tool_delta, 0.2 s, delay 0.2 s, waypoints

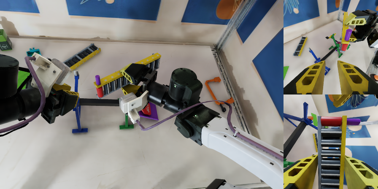R 0 438 331, -85 15 51, -8 -98 16, 54. L -133 425 264, 56 55 62, 77 -7 -63, 26. Camera 699, 10 84 54, 99 -12 0

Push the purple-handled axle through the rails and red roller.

R499487515512485517488 L469467504495508507501
